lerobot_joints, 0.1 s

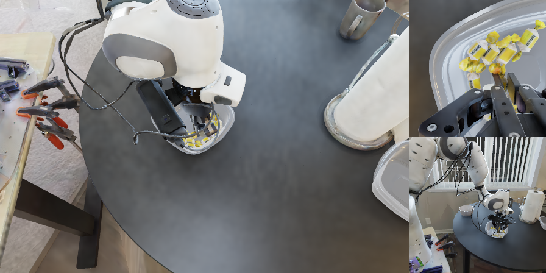R joints -3 33 -2 -121 3 153 -32, 570 -59 20, 1 -1 -100, -42 91 -1, 13. Camera 560 -374 587, 4 46 -89, 100 -7 1
{"j1.pos": -3.4, "j2.pos": 32.6, "j3.pos": -2.1, "j4.pos": -121.3, "j5.pos": 3.2, "j6.pos": 153.5, "j7.pos": -32.0, "grip.pos": 15}

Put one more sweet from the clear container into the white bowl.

{"j1.pos": -3.9, "j2.pos": 32.7, "j3.pos": -1.7, "j4.pos": -121.0, "j5.pos": 3.5, "j6.pos": 152.9, "j7.pos": -32.4, "grip.pos": 0}
